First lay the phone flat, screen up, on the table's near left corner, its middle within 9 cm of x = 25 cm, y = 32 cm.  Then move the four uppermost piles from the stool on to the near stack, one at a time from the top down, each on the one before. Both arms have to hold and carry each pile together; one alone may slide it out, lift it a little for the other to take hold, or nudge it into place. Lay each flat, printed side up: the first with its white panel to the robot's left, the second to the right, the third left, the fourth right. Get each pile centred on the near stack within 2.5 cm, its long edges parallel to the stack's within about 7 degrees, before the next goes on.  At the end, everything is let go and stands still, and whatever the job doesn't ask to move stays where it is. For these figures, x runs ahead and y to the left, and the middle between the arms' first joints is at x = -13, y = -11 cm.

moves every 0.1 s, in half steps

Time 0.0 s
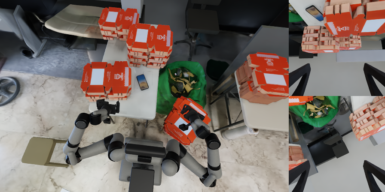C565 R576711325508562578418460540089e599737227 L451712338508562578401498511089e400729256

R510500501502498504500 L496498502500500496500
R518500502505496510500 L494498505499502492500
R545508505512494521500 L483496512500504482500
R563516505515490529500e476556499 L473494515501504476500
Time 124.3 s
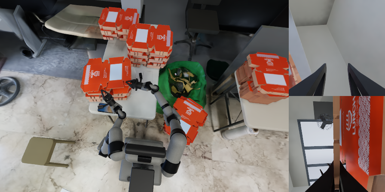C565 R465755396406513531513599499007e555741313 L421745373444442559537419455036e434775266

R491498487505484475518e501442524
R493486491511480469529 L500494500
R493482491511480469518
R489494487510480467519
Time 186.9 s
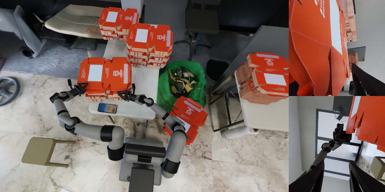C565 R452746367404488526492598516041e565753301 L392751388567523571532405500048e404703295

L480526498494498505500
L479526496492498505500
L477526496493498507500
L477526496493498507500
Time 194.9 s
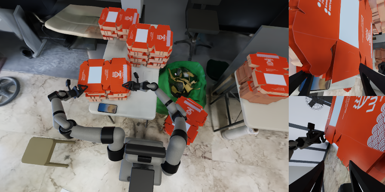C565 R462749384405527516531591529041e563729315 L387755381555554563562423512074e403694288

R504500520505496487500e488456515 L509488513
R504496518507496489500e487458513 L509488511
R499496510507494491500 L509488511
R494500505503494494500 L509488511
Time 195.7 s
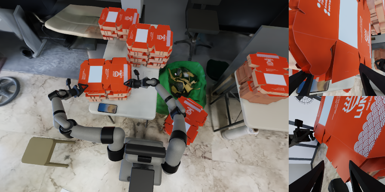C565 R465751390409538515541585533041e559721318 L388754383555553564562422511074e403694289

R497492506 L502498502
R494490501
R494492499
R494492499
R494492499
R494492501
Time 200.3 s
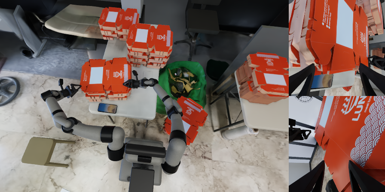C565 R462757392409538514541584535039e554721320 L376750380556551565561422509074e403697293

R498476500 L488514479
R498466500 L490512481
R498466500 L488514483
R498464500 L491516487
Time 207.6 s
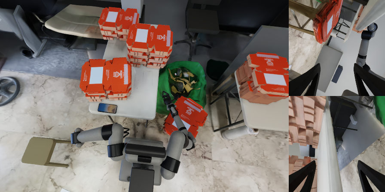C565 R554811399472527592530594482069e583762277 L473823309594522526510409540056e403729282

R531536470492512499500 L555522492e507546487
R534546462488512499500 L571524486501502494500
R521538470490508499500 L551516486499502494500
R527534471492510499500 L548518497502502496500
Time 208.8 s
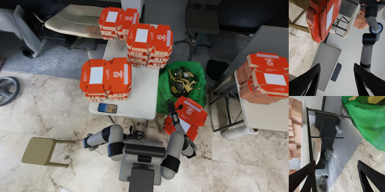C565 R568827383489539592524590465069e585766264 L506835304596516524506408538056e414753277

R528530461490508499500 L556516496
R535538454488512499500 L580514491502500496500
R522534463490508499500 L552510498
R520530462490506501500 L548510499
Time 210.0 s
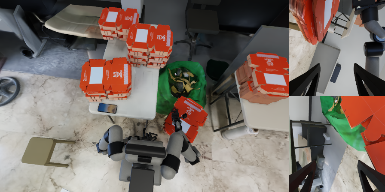C565 R581840365501551586518584449069e589764254 L537840300596512524503407537056e432770272

R510514479494504499500 L521506504
R510514479494504499500 L516506502
R508512481494502501500 L514506502
R508510483 L512506503
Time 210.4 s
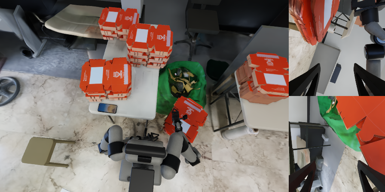C565 R583841363503552585517584448069e589764253 L541841300596512524503407537056e434771271

R508510483494502499500 L512504503
R504512483 L512504503
R504512483 L512506503
R504510485 L506506503
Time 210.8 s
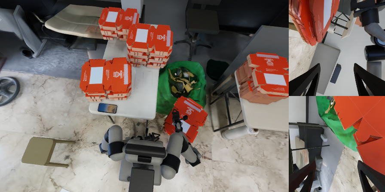C565 R583842361504554584517583447069e589764252 L543841300596512525503407536056e436772271

R505508489 L500504504
R503504494 L498504504
R503504494 L498504504
R503504494 L498504504
R501506494 L498504504
R501506494 L498504502
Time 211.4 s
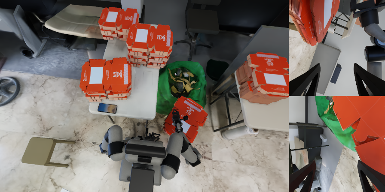C565 R583842361504554584517583446069e590764252 L543841300596513525503407536056e436773271

R502504496
R502504496
hold
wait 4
R501516526498502500500
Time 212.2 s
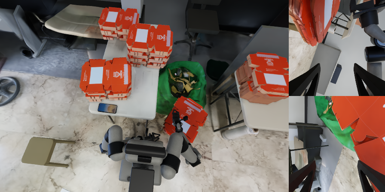C565 R584843360505555583517582445069e589764253 L543841300596513525503407536056e436773271

R501532550498504502500
R492524555
R481518562
R487526568504498502500
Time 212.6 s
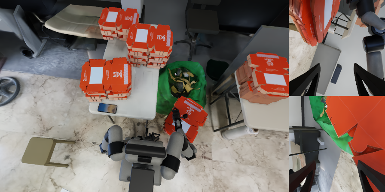C565 R587851369507557582514580442069e583767263 L543841300596513525503407536056e436773271

R486520558
R480512560
R484516558504498502500
R488514554
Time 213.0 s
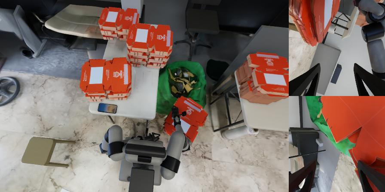C565 R586858377508558581513580441069e576768276 L543841300596513525503407536056e436773271

R487504550
R488502534
R486504518
R487504509
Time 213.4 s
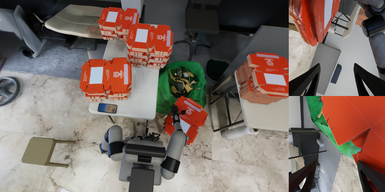C565 R586860381508557582513581443069e572766284 L543841300596513525503407536056e436773271

R490502505
R490506501
R490508499
R489512495
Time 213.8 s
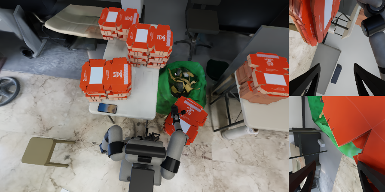C565 R586860382508555583513582444069e571766286 L543841300596513525503407536056e436773271

R491514489
R490518483
R490518483
R490518483
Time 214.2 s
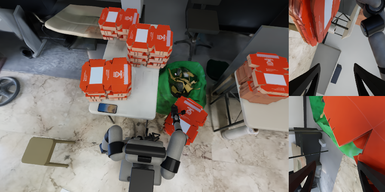C565 R586860382507554584513583445069e571766286 L543841300596513525503407536056e436773271

R490518483
R490516483
R490516485
R488516485
R490516485
R492516485
R492516485
R496520480492498503500
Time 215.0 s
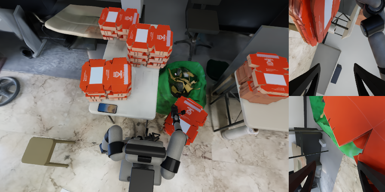C565 R586860382507554584514583446069e570766286 L543841300596513525503407536056e436773271

R499524474488498503500
R498532466486500502500
R493540458486500502500
R492548449484500502500
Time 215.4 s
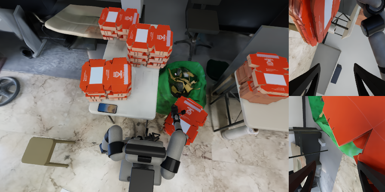C565 R586860382507555583513582445069e571766286 L543841300596513525503407536056e436773271

R492556441482500502500
R488554429482500502500
R483552417484500502500
R480552410484500502500
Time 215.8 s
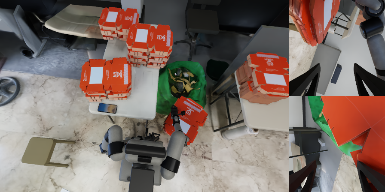C565 R585860379507555583513582445068e573768281 L543841300596513525503407536056e436773271

R480552410482500502500
R478552410482498502500
R476552410484498502500
R476550410484500504500
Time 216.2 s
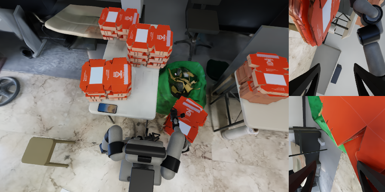C565 R584860373507555583513582445068e575770273 L543841300596513525503407536056e436773271

R474552410482500504500
R472552410482498504500
R472550410482498504500e496516444
R470550409482498504500e496516442
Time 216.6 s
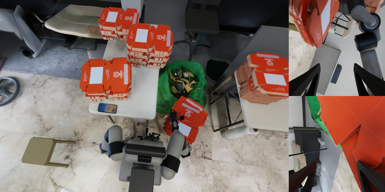C565 R581860366507555583512582445067e577771264 L543841300596513525503407536056e436773271

R470552411482498502500
R476544432486498502500
R482538450488498501500
R486526465490496501500
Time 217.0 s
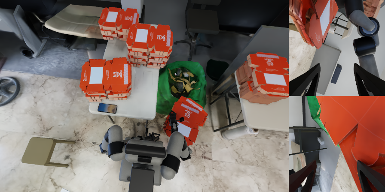C565 R580859363507555583512582445067e577772260 L543841300596513525503407536056e436773271

R487514477494496501500
R488488485496498500500
R491460495498498500500
R495450470
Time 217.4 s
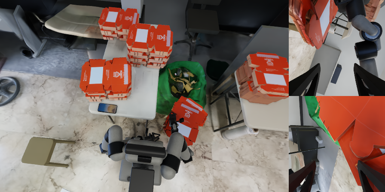C565 R579856360506557582513581443069e580771255 L543841300596513525503407536056e436773271

R498446448
R499460422
R505466415
R505478451
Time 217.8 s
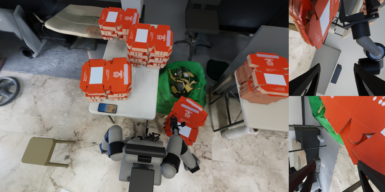C565 R578847346506557582513581443069e587765242 L543841300596513525503407536056e436773271

R501490488
R501494506
R501492508
R501494506
R503496506
R502498504
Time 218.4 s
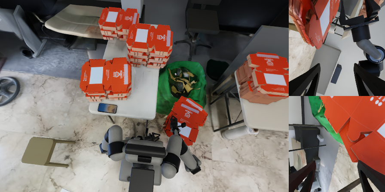C565 R578847346506557582513581443069e588764241 L543841300596513525503407536056e436773271

R500498504
hold
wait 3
R495510487506496501500
R491518475512494501500
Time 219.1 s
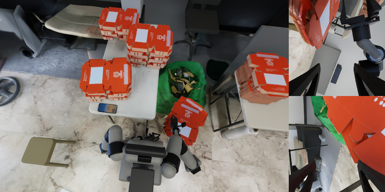C565 R579846346505553584513583446069e588764240 L543841300596513525503407536056e436773271

R484532447516492502489
R476538430519490504489
R474536426521490506495
R478528426519492506494
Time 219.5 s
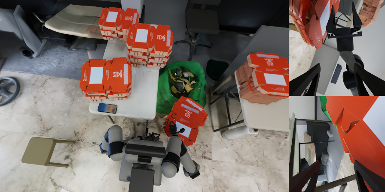C565 R575852334499541591512590459057e585765233 L543841300596513525503407536056e436773271

R478520428519492506493
R474516426521492508500
R484514447513494505500
R484506447511496507494
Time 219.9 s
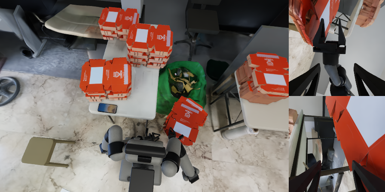C565 R572856322494531595510595470049e583765227 L543841300596513525503407536056e436773271

R480492442519496510494
R474494424521496512500
R479506438509498507500
R492504443509498505493
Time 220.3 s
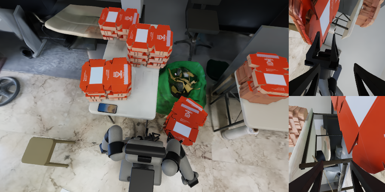C565 R568854311491520598504598480043e581764222 L543841300596513525503407536056e436773271

R495492440515498506493e507490491
R496496424515498506500e507488491
R491506439507498505500
R499530456502506502500
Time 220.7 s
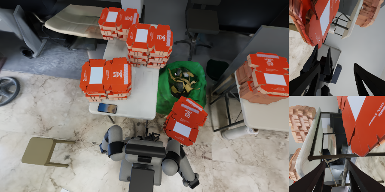C565 R569855300491512599502599488037e580763221 L543841300596513525503407536056e436773271

R506548465502514500500
R502552468502516502500
R482540500502512504500e461536530
R475534531504510504500e462538542
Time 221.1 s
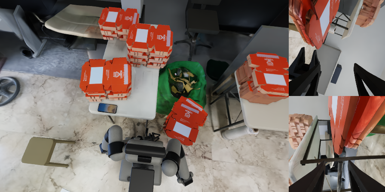C565 R570866295501514599501599486037e573770224 L543841300596513525503407536056e436773271

R481518562506516503500
R488508574504522502500
R494508575502526500500
R504508576502530500500
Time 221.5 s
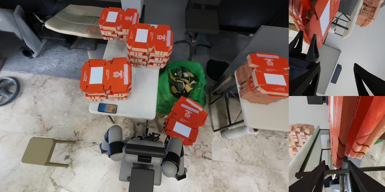C565 R568868309516511598499599489037e565776231 L543841300596513525503407536056e436773271

R506506552502520502500
R503502528500510502489
R505506513498508500489
R505504508500506498468e480508502 L506496497
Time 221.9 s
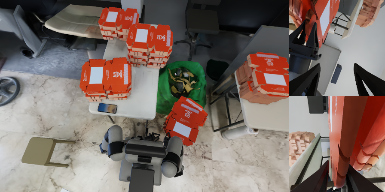C565 R570868315525511596498599490019e561778235 L543841300596513525503407536056e436773271

R499500506502502500475e480506500 L513492495502502498500
R496498500504500498489 L531484489500506496500
R495502492504500498490 L548474483497510492500
R497500490508498497491 L562470477495512492500
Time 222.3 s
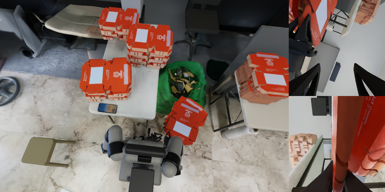C565 R570868316526507596498600493010e558779236 L550838299597510522501407537056e439774272

R499496488510496495491 L566468479497514494500
R499492492510496495491 L557470486500512496500
R497482492512492501491 L559476504506510497500
R501474492516488502491 L562484515508510501500
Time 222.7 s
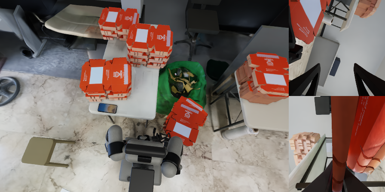C565 R571867314524502597498600498010e559779236 L561834298599508515502406535056e446776274

R501474488516486502491 L563482521508508501500e549512511
R513474468509478505492 L549494529513504505500e543510509
R523468453507468507492 L532518535515500510500
R523474457505472506492 L518524520511502511500
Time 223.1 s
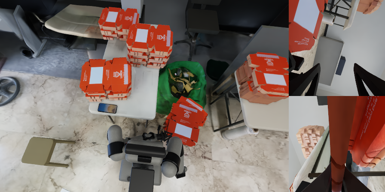C565 R575863306510500600494600501009e567775232 L570835302599511512507404527056e455777276

R524470459503476508492 L513522529515502510500
R522460461504472514492 L512524539519502512500
R520464464503474512492 L508520533517500510500
R521468470503482510492 L505514528515500508500
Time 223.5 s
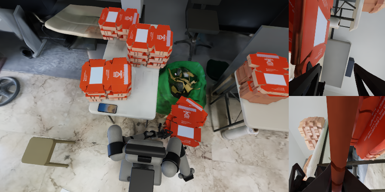C565 R580858300495500600488599500009e576770229 L572839307598517513514403517056e459777280

R514466480503486512492 L500516520515502506500
R510466485503486512492 L498516518513502507500
R510472485503488508492 L500510520511500505500
R507476489503490508492 L502506518508500503500
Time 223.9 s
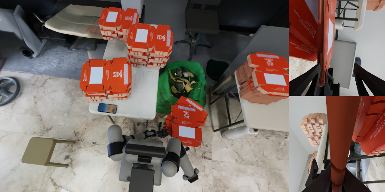C565 R584853296487499599483598498009e583765228 L572843310597521513520402508056e461776282

R503478492505494508492 L500504514508500503500
R502480496505494508492 L497504512506500503500
R500480498505496508492 L497504508504500502500
R502480498503496506492 L497506508506502501500
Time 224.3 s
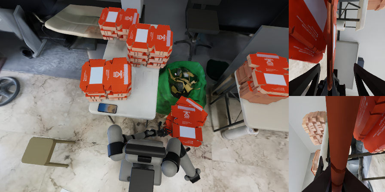C565 R585851294484499599479598498009e585764228 L572844311597522513522403505056e461776283

R502480498503496506492 L497506510506502503500
R504482498503494506492 L497502512506500501500
R502486500504496504492 L499500508
R498490500 L498500504
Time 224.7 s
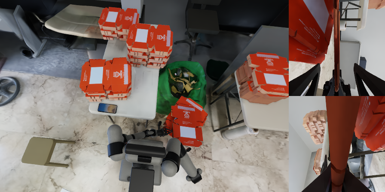C565 R586849294482499598478597497009e587762228 L571845312596523513523403502056e462776283

R498492502 L500500504
R498492502 L500498504
R498490502 L500498504
R498490504 L500498504
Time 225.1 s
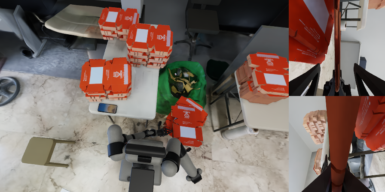C565 R586849294482498598477597498009e587762228 L571845312596523513523403502056e462776283

R498492502 L500498504
R498494502
R498496502
R500496504
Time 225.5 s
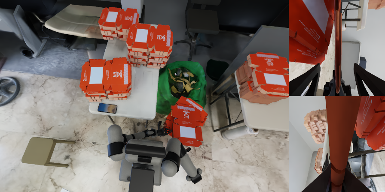C565 R586849293482497598477597498009e587762228 L571845312596523513523403501056e462776283

R502496504
R500498502
R500498504 L500504498494500505500
R500498504 L502506496489502509500
L523512504491500507500
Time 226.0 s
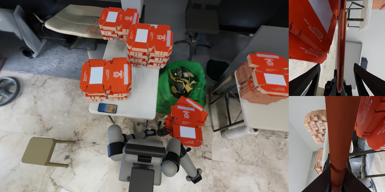C565 R586849293482497598477597498009e587762228 L571847313595527513526404505056e463776284

L542510512
L539506506
L534502500
L528506499
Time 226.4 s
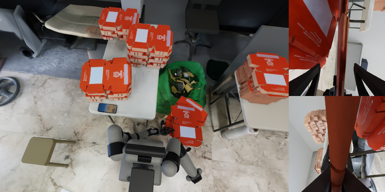C565 R586849294482497598477597499009e587762228 L578848315595527513527404505056e471775286

L526506497
L526502497
L520502496
L515502494
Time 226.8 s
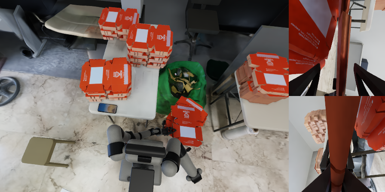C565 R586848294482497598477597499009e587762228 L582849315595527513527404505056e477774288

L513502495
L513502495
L510502495
L506504495498502500460
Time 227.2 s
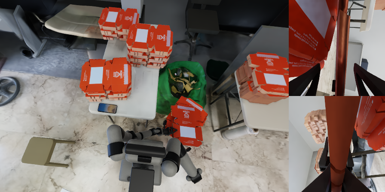C565 R586848294482497598477597499009e587762228 L585849315595527513526404505049e479773289

L501508494498502500460
L499506494498500500460
L502502496498500500479
L497508494498500502491
